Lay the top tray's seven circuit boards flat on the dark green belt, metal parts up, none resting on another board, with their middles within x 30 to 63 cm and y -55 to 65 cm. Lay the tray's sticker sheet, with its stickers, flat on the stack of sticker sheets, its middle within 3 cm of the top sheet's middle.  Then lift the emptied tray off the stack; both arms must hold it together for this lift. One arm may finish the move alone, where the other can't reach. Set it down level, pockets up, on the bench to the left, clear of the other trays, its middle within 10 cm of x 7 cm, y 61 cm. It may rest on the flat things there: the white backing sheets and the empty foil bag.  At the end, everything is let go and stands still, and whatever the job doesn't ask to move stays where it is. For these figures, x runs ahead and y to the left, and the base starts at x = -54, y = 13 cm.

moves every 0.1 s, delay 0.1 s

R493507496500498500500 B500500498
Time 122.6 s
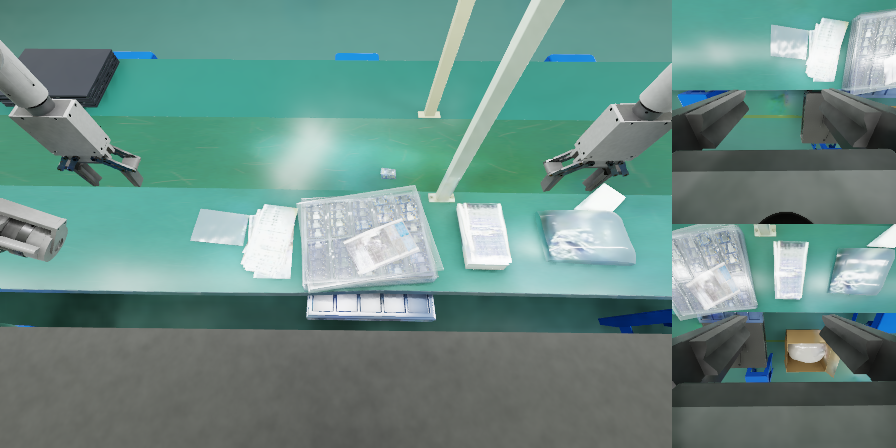C563 R615646345502600499600498500075e648611304 L377645346498600499600502499076e350612308 E500561

R487515491500497500500 L497501499
R477523486500495500500 L497501499
R470530482499493500500e497512488 L498501499
R463536477499491501500e496514486 L498501499
R460539475500490501500
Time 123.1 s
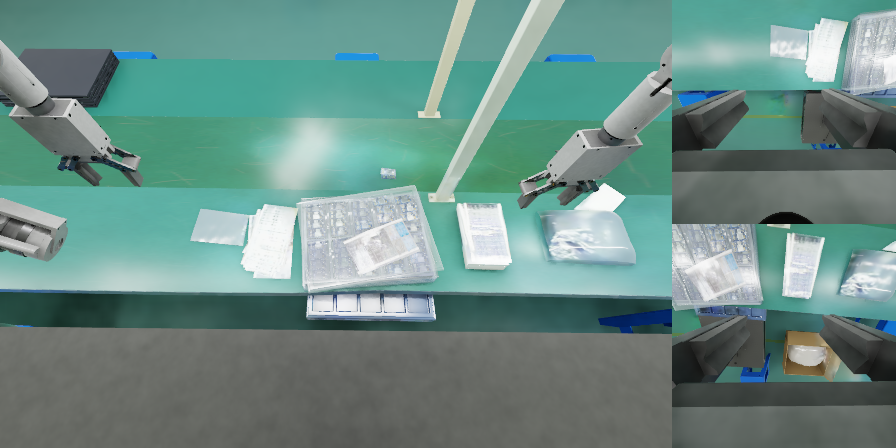C563 R602658338501600499599499512075e645616300 L377645346498600499600502499076e350612308 E500561

R459540474500490500500
R459540475499490500500
R458540474499490501500
R459540474500490501500
R463536477500492500500
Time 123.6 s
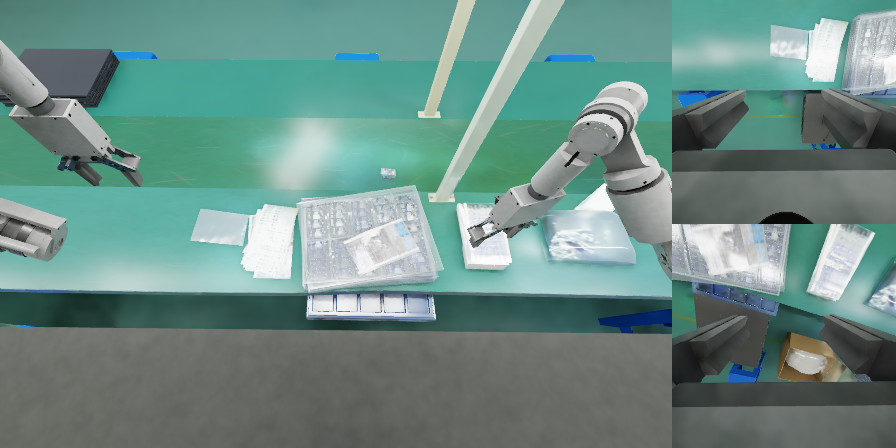C563 R580679325500600500595500532075e636625292 L377645346498600499600502499076e350612308 E500561

R468532480500493500500
R477524485500494500500
R484518488499496500500
R492510494
R499504497
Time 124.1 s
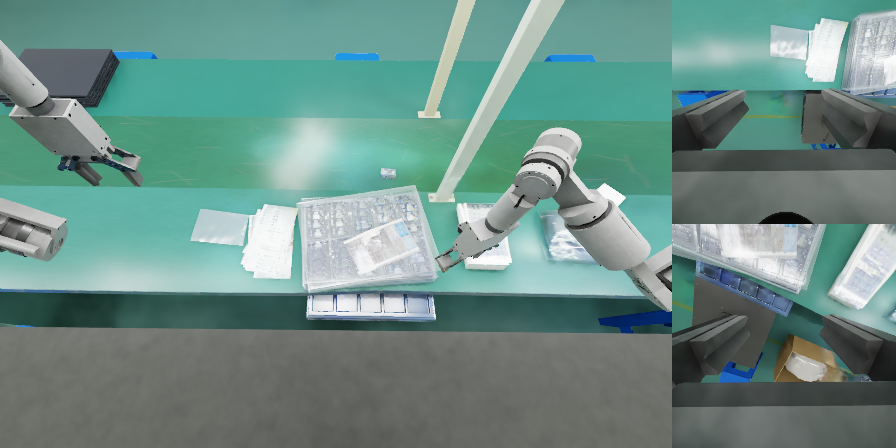C563 R568689318500600500591500541075e630630287 L377645346498600499600502499076e349612308 E500561

R501502499
R501502499
R501502499
R501502499
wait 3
B504503500
B507507500
B511510500
B514512500
B516513500
B516513500
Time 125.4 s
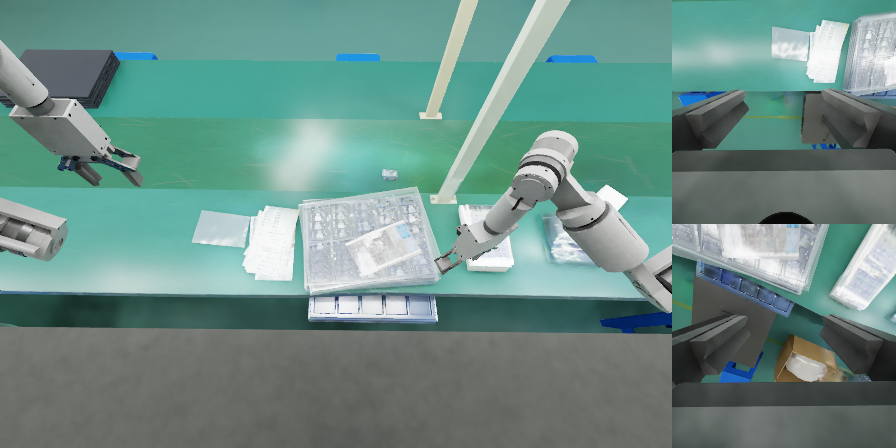C563 R572691322500600500591500541075e634632291 L381646351498600499600502499076e354614312 E500561

B516513500
B516513500
B516513500
B516513499
B516513500
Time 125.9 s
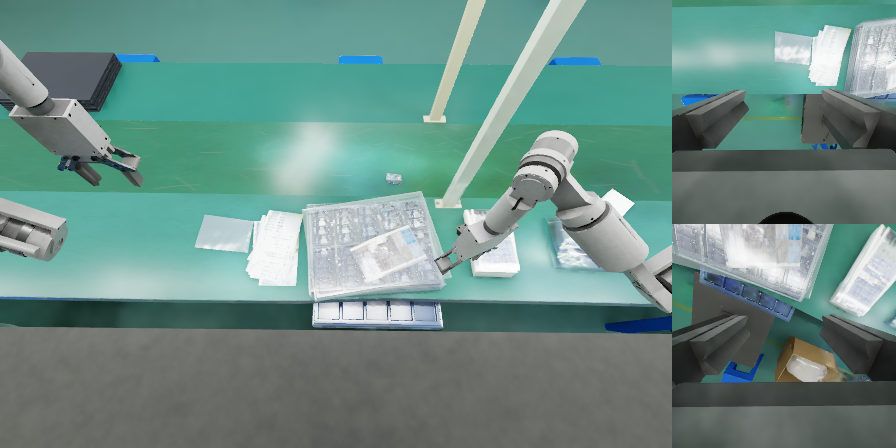C563 R573688320500600500592500539075e634629288 L382643352498600499600502497076e354610314 E500561

B516513500
B516513500
B516513499
B516513500
B516513500
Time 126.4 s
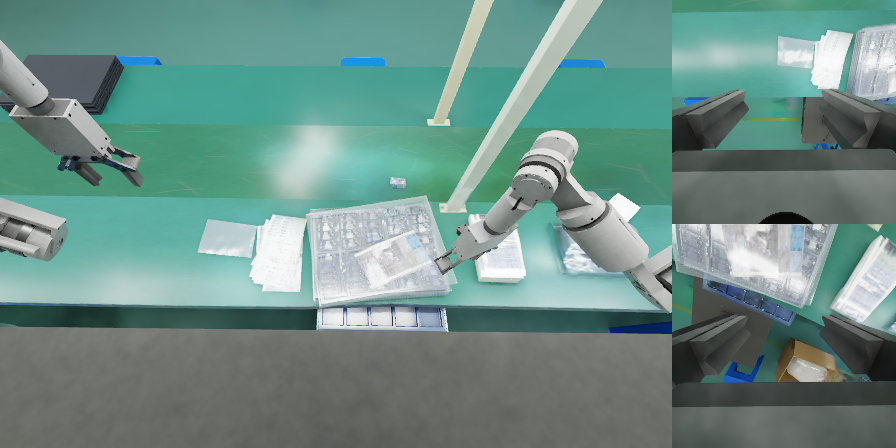C563 R574691319500600500592500540075e635632287 L383646349498600499600502498076e355614311 E500561

B516513500
B516513500
B516513500
B516513500
B516513500
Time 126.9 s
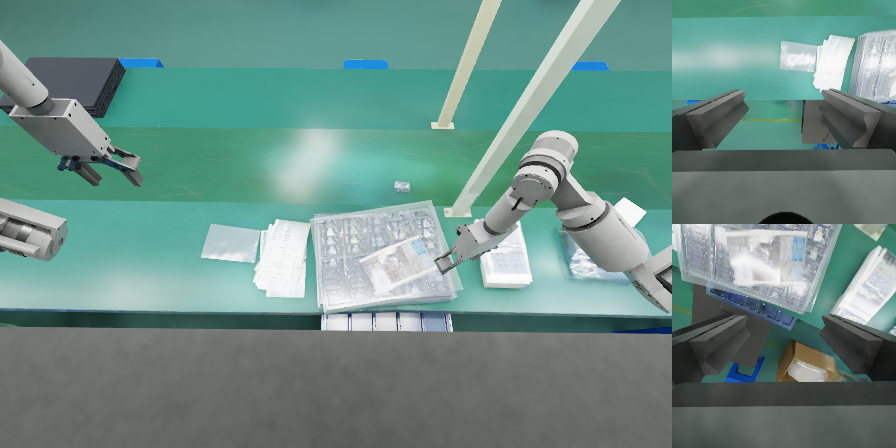C563 R578690320500600500592500540075e639631288 L387645350498600499600502498076e359613312 E500561

B515513499
B515513499
B516513500
B516513500
B516513500
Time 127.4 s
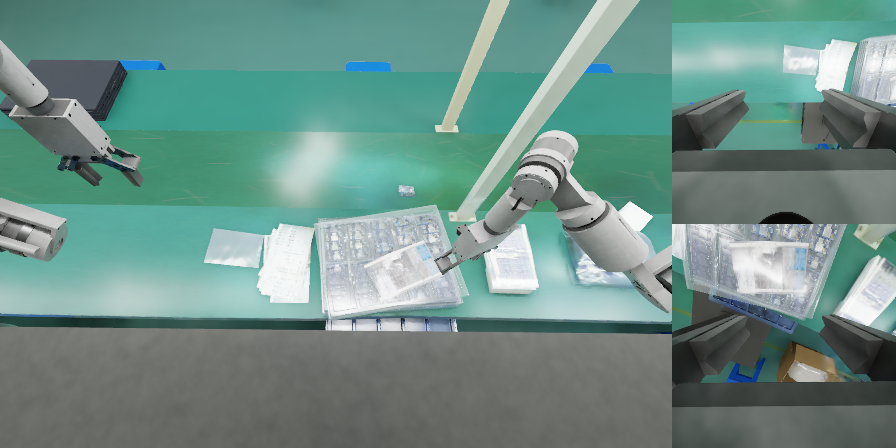C563 R577689316500600500592500539075e638630284 L386644347498600499600502498076e358612309 E500561

B516513500
B516513500
B516513500
B516513500
B516513500
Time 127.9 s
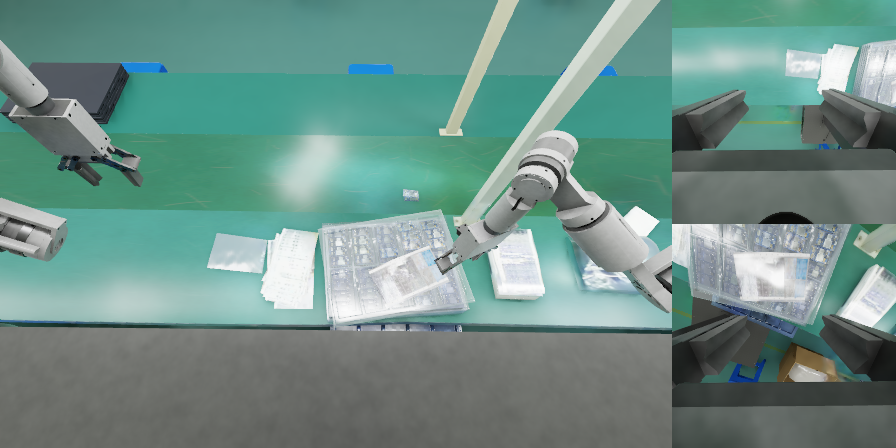C563 R570689320500600500592500540075e631630288 L379644350498600499600502498076e351612312 E500561

B516513499
B516513500
B516513500
B516513500
B516513500
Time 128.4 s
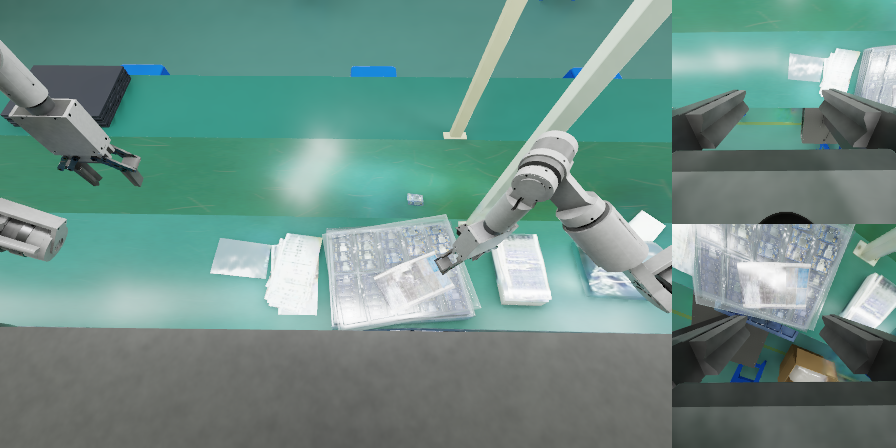C563 R573690319500600500592500540075e634631288 L382645349498600499600502498076e354613311 E500561

B516513500
B516513500
B515513500
B515513500
B515513499
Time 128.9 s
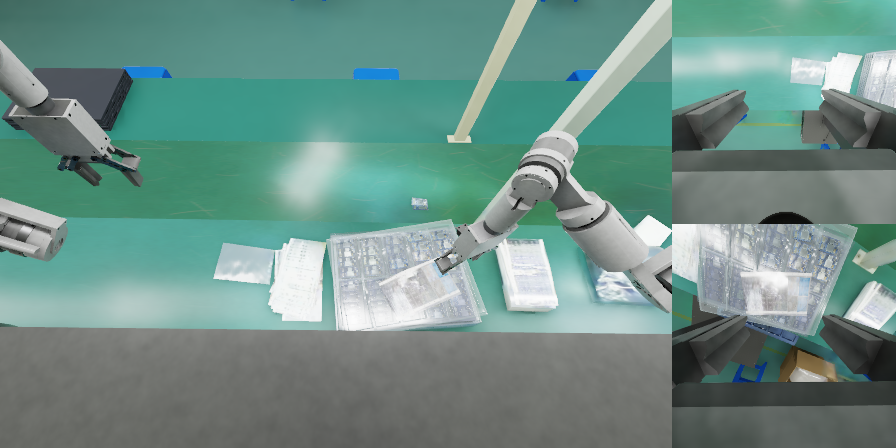C563 R572686316500600500592500540075e633627285 L381641347498600499600502498076e353609309 E500561

B516513499
B516513500
B516513500
B516513500
B516513500
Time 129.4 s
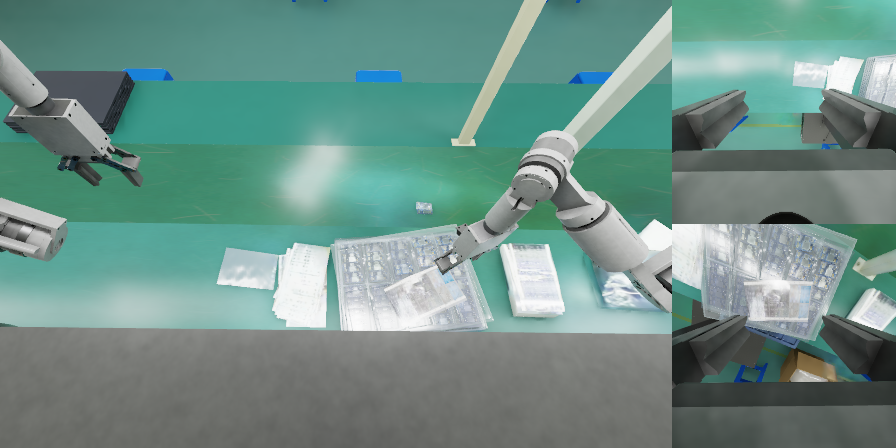C563 R570691322500600500591500540075e631632291 L378646351498600499600502499076e351614313 E500561

B516513500
B516513499
B516513499
B516513500
B516513500
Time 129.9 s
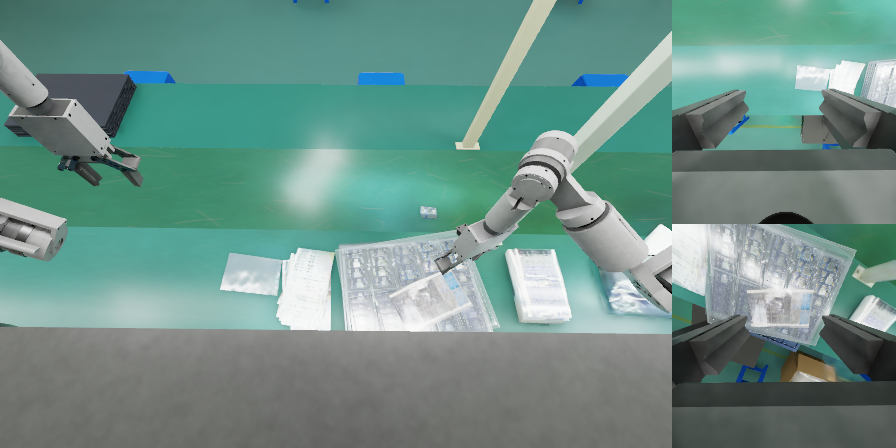C563 R571693323500600500592500539075e632634291 L380648354498600499600502498076e352616316 E500561

B516513499
B516513499
B516513500
B516513500
B512510500
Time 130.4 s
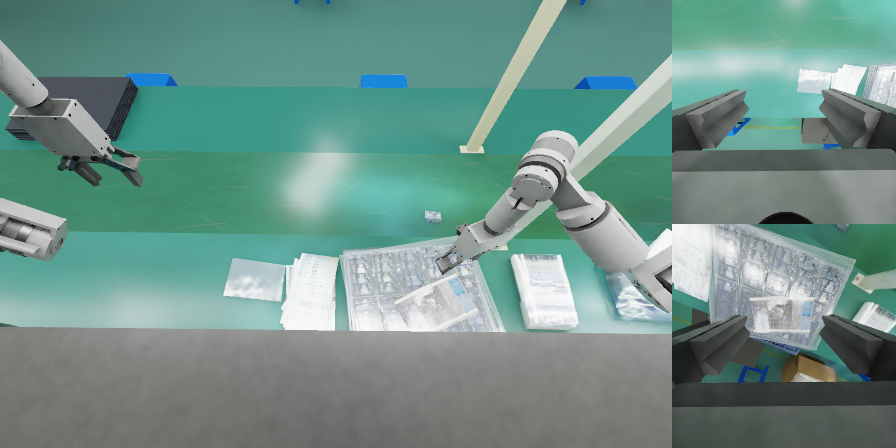C563 R573690320500600500592500539075e635631287 L382645351498600499600502498076e355613312 E500561

B508507500
B504504500
hold
hold
hold
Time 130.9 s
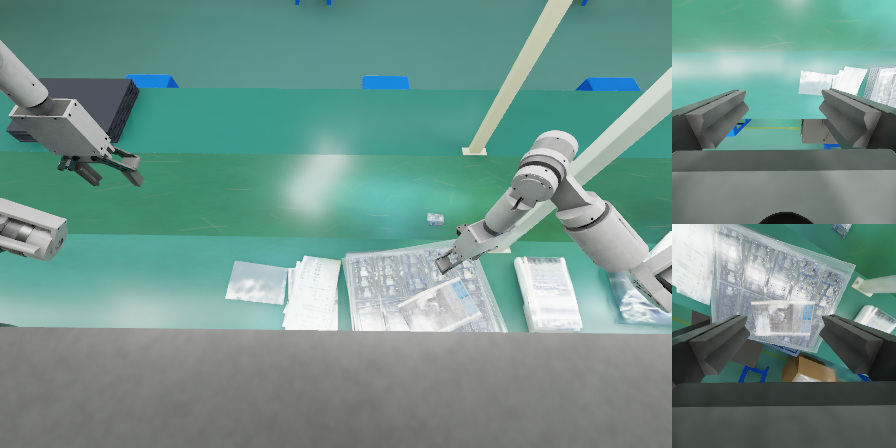C563 R573693322500600500591500540075e634635290 L381648351498600499600502499076e354617312 E500561

R500507500e500507500 L500507501e500507500
R500514500e500514500 L500514501e500514501
R500518501e500518500 L500518500e500518500
R500518500e500518500 L500518500e500518500
R500518500e500518500 L500517500e500518500
R500518500e500518500 L500518500e500518500
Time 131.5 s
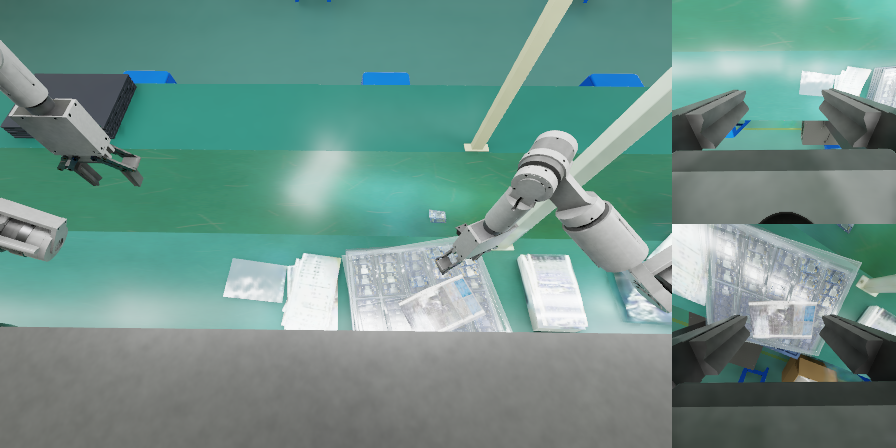C563 R575692318500600500592500540075e636633286 L384647347498600499600502499076e356615309 E500561

R500517500e500518500 L500518500e500518500
R500517500e500518500 L500518500e500518500
R500518500e500517500 L501518500e500518500
R499512500e500511500 L500512500e500512500
R499506500e500506500 L500505500e500506500
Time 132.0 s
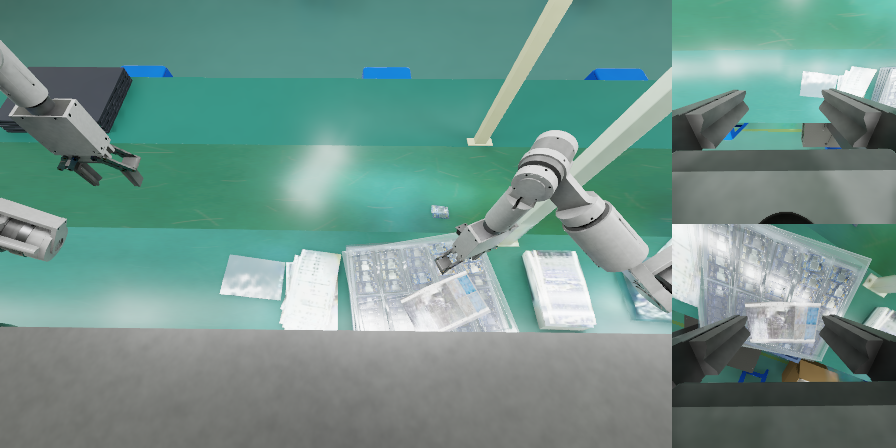C563 R574691319500600500592500539075e635631287 L382646349498600499600502498076e355613311 E500561

R500503500e500504500 L500502500e500503501
R500503500e500504501 L500503500e499504501
R500503500e500505502 L500503500e499504501
R500502500e499506502 L500503500e499504502
R500503500e500505500 L500504499e499505500
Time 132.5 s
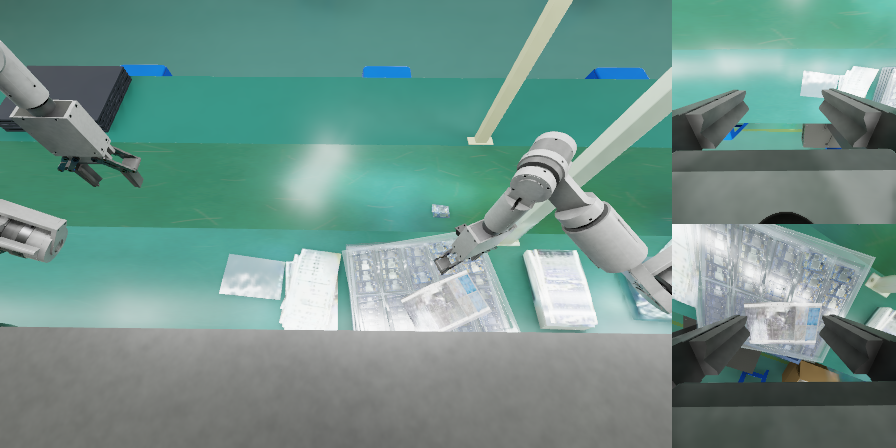C563 R574691319500600500592500539075e635631286 L383646349498600499600502498076e355613310 E500561

R500503500e500503500 L500503500e500503500
R500503500e500504501 L500503500e500504501
R500503500e500505502 L500503500e500504502
R500503500e500506502 L500503500e499504502
R500504500e500505501 L500503500e500504501
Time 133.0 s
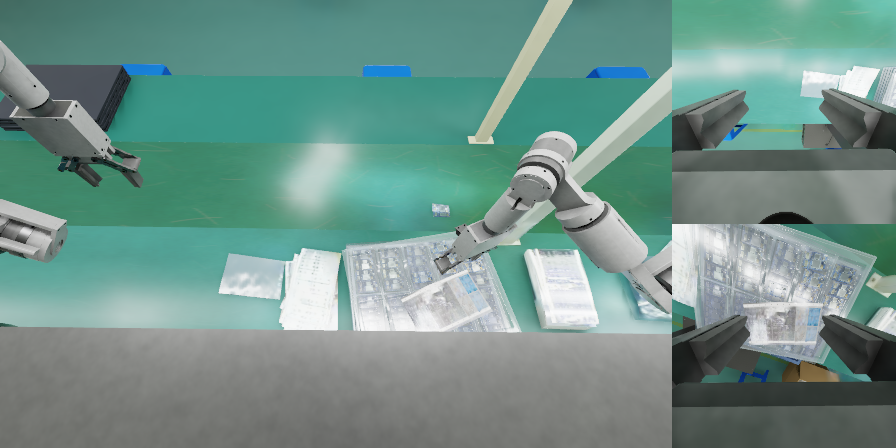C564 R573692317500600500591500540075e635632286 L382647345498600499600502499076e354615307 E500561

R500503500e500503500 L500503500e500503500
R500502500e500504501 L501503500e499503501
R500502500e500505501 L500503500e499504502
R500503500e500506502 L500503500e499504502
R500503500e500506502 L500503500e499504503
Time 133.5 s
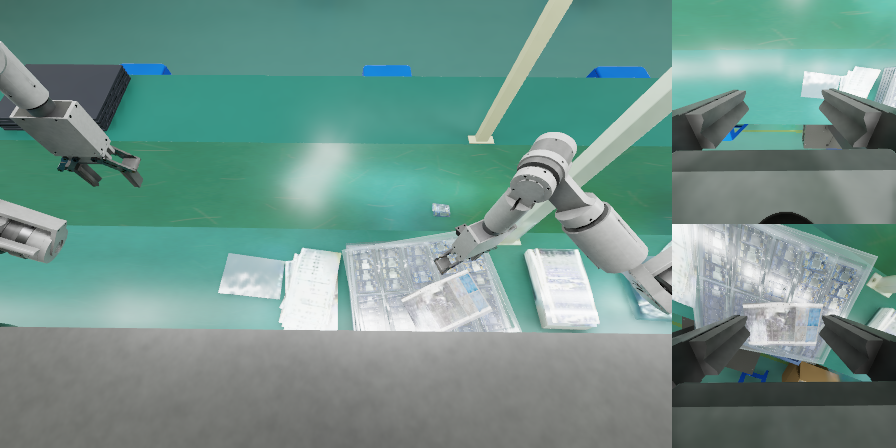C564 R573693317500600500591500540075e635633286 L382648345498600499600502500076e354615307 E500561

R500504500e500505501 L499504500e500505501
R500503500e500503500 L500503500e500503500
Re500503501 L501502500e500502501
Re499503501 Le500502502
Re499503501 Le500502502
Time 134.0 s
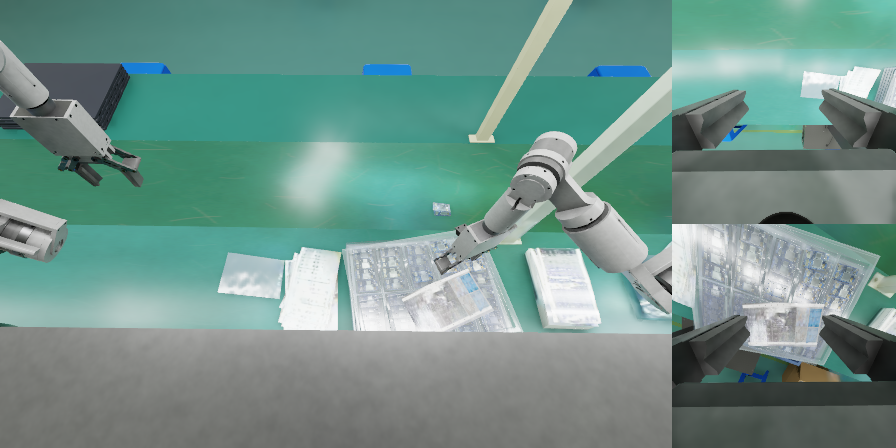C563 R574690316500600500592500539075e634631283 L383645346498600499600502498076e356612308 E500561

Re500503502 Le499501502
Re500503502 Le499502502
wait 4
R496507494501500498500
R492514489502500496500
R484525479503500493484
R479535472504500490484
R475540467505499488476
R472542464506500488489
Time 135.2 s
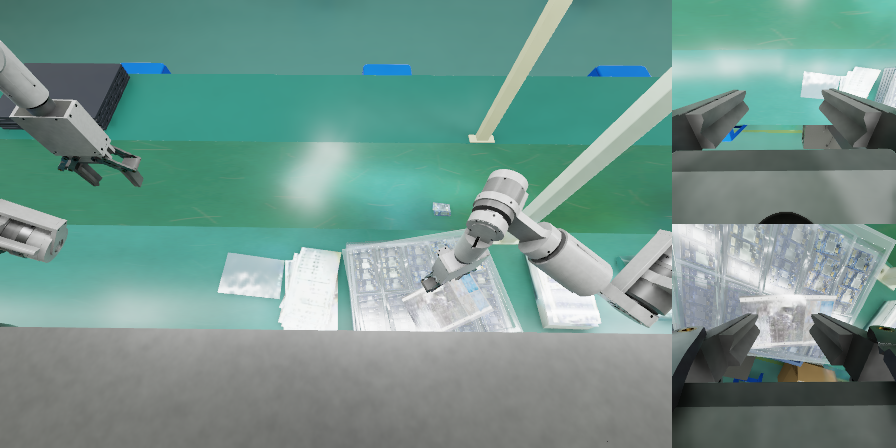C563 R566705304515599506591483538053e622635277 L383645346498600499600502498076e356612308 E500561

R474540466505500489480
R478536471504499490487
R483530479503499493492
R489525485502499495500
R494520493
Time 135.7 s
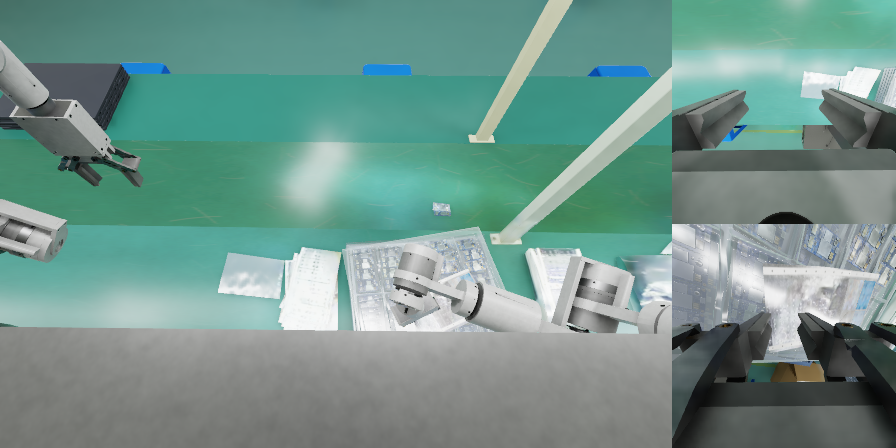C563 R556723291531594513587466536030e603639268 L383645346498600499600502498076e356612308 E500561

R498517498
R500509500
hold
hold
hold
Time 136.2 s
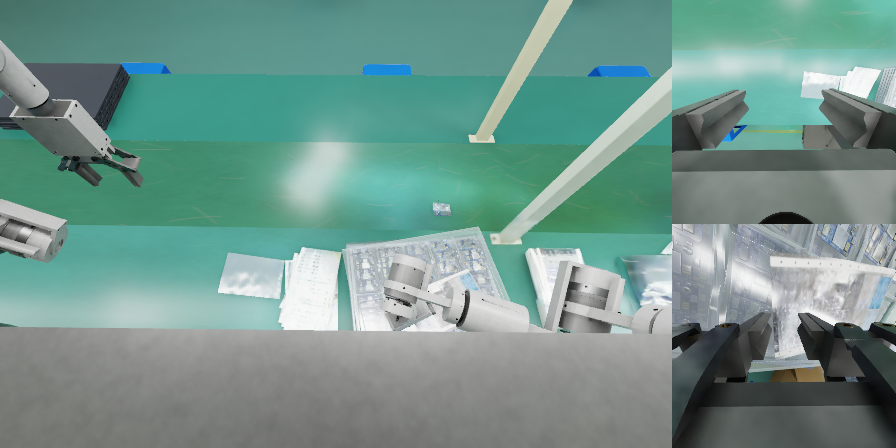C563 R555728291532594513587466536030e601639266 L383645346498600499600502498076e356612308 E500561

R499506499
R499512499
R501513500
R502512501
R505506503
R509502504
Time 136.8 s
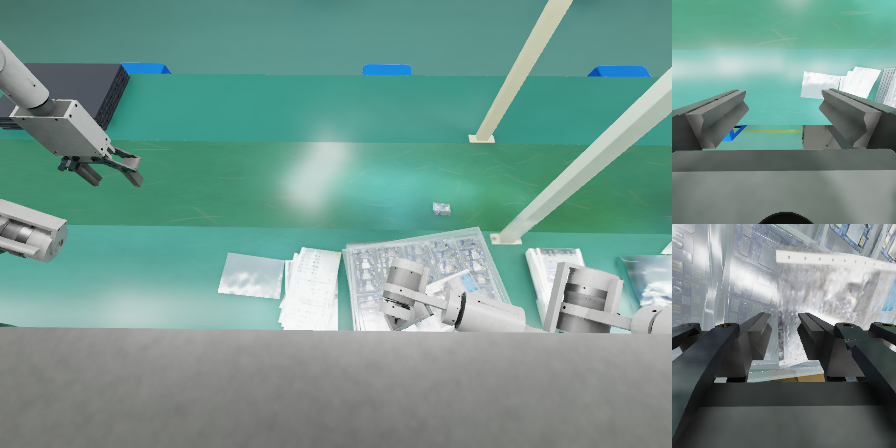C563 R556732291532594513587466536030e601639266 L383645346498600499600502498076e356612308 E500561

R504502501500500501470
R497502499500500501470
R495502498500500500481
R494502498500500500487
R496501499500500500488
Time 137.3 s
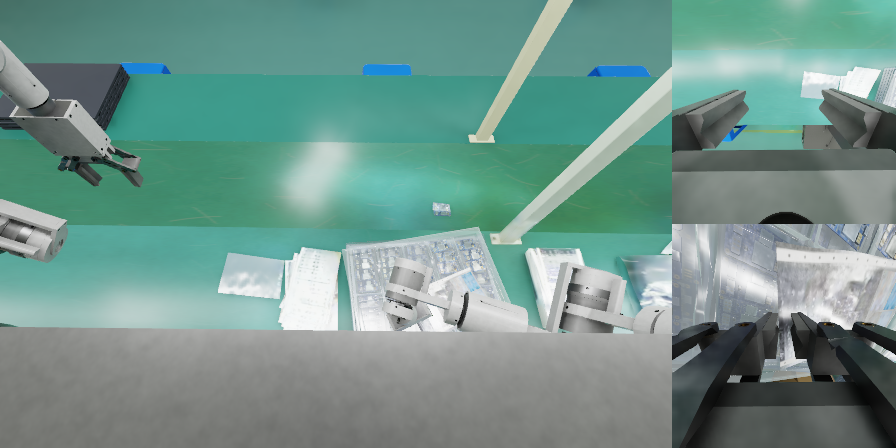C563 R556733292532594513587465535013e601639266 L383645347498600499600502498076e356612308 E500561

R497500499500499501488
R498492499
R499483500
R502479500499500500490
R504478501500500500494
